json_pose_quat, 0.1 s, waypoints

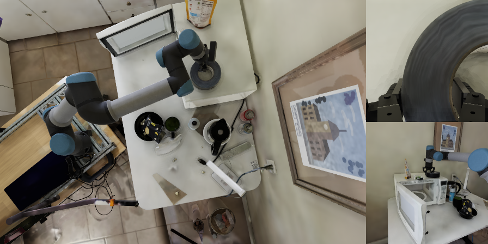R 828 232 340, 32 -12 -94, -34 -94 1, 41. Camera 629 -106 1525, 1 6 -100, 97 -22 0
{"arm": {"position": [0.828, 0.232, 0.340], "rotation": [0.034, 0.970, -0.172, 0.170], "gripper": 0.041}}

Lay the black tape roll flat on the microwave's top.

{"arm": {"gripper": 0.064}}
